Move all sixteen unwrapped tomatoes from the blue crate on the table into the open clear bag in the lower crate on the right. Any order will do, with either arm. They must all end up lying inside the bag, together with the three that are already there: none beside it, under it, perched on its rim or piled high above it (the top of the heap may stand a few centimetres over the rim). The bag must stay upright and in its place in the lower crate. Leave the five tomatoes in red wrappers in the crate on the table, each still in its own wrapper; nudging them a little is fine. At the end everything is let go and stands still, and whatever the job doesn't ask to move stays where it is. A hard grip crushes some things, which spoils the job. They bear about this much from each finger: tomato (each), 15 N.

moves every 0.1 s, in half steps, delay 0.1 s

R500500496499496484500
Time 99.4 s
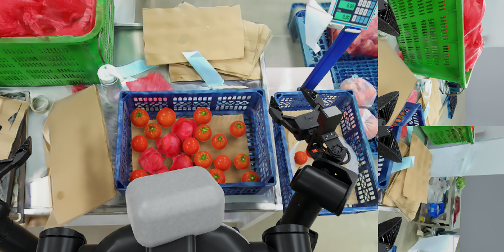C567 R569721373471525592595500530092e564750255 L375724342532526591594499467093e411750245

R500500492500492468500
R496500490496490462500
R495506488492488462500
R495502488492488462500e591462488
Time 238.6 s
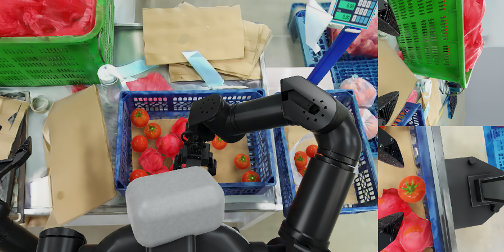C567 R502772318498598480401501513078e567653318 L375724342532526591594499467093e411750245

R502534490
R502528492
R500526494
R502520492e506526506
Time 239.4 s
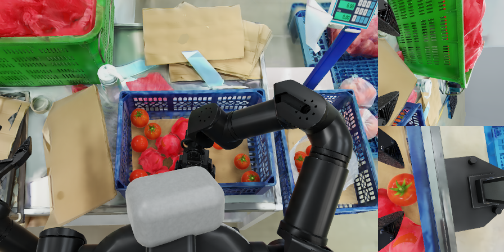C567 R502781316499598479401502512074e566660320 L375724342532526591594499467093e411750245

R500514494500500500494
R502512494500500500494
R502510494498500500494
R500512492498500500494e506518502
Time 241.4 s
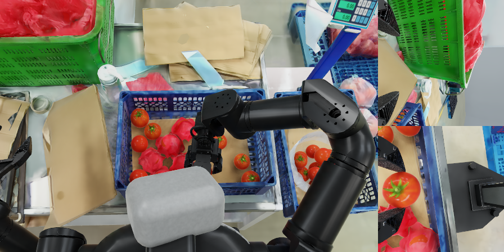C567 R512764321499598479401501510061e580654312 L375724342532526591594499467093e411750245

R572412534510494504500
R578420536510494504500
R572436534510496504500e571502441
R566448533510498504500e561512447
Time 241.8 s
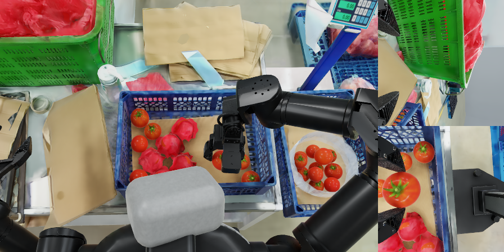C567 R527748326497599485400498505061e595650301 L375724342532526591594499467093e411750245

R559458529508498506500
R559462531508498504500
R563470529508498502500
R563476527508498502500
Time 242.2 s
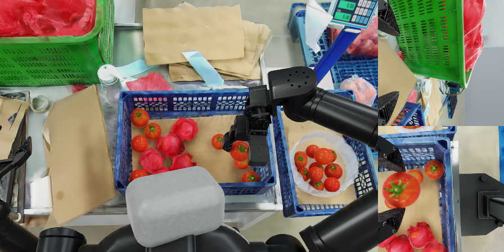C567 R539741331494599489400494501061e604653292 L375724342532526591594499467093e411750245

R565482527508498504500
R567486527508498504500e532530470
R569494529508498504500e527532473
R565500527508496504500
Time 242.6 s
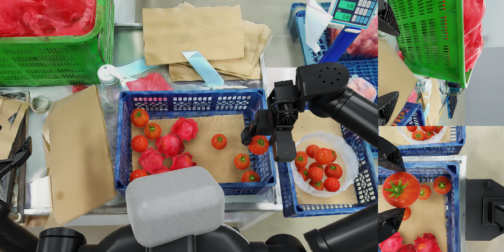C567 R553739335492599493400492498061e610657286 L375724342532526591594499467093e411750245

R563506527508498502500
R563510527508498504500
R563518525508496504500
R563522525508498502500
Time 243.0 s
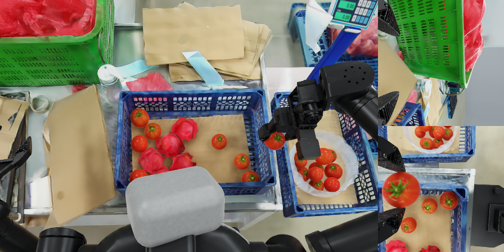C567 R566742340490599498401490493061e613662283 L375724342532526591594499467093e411750245

R559526523506498502500
R559528523506496504500
R557532523508496504500
R555534523508498502500
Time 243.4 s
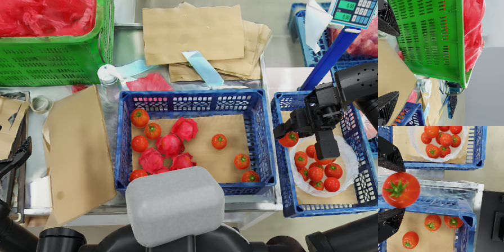C567 R578749344488599502401488489061e615666281 L375724342532526591594499467093e411750245

R553538519506498502500
R551540519506496504500
R549542518508496504500
R547542518508496502500
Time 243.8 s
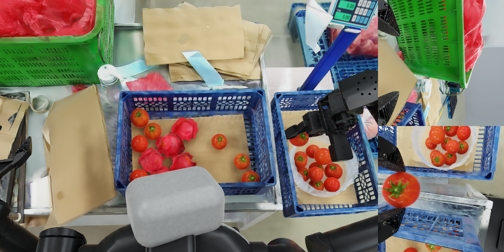C567 R589757347486599507402487485061e616670280 L375724342532526591594499467093e411750245

R543546516508496502500
R541548516506496502500
R541550512506496502500
R541550514506496502500
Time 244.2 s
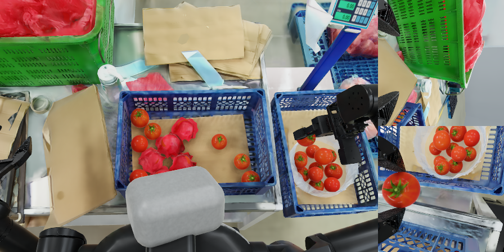C567 R597767351484598512403486481061e617673278 L375724342532526591594499467093e411750245

R542554510506496502500
R540556510506498502500
R542558506504498500500
R542560506504496500500
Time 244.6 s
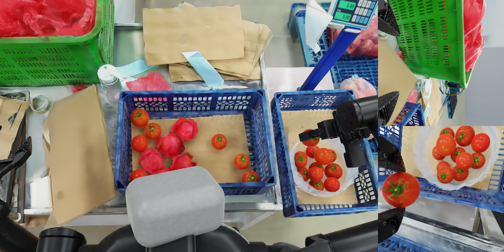C567 R605778354482597516404485477061e617676278 L375724342532526591594499467093e411750245

R538560508504496500500
R538560508504498500500
R536562508504498502500
R538564506504498500500
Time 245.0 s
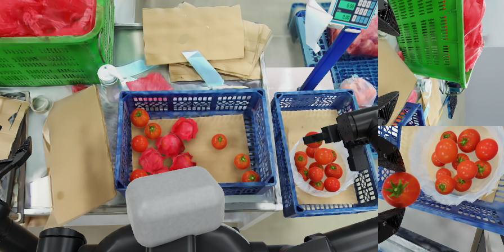C567 R612790356479596519405485474061e616680280 L375724342532526591594499467093e411750245

R536566506502498500500
R534564508502496500500
R534566508502496498500e483544521
R532568504502498498500e481548521
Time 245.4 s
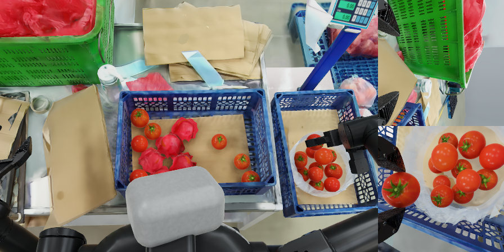C567 R619803358479596521406486470061e613686285 L375724342532526591594499467093e411750245

R522568507
R520566507
R514542503
R508536502
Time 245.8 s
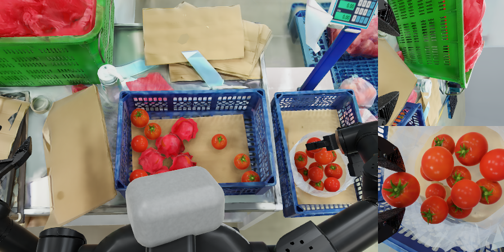C567 R622815359479595521406486470061e608695290 L375724342532526591594499467093e411750245

R502534508
R496536506
R500526506
R500520506
